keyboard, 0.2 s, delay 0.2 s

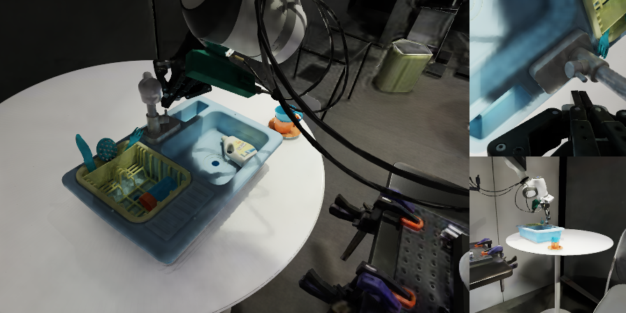R -110 355 528, -52 85 6, -81 -47 -36, 0. Camera 524, 6 69 72, 100 -9 0

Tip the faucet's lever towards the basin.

> d2 f1 s7
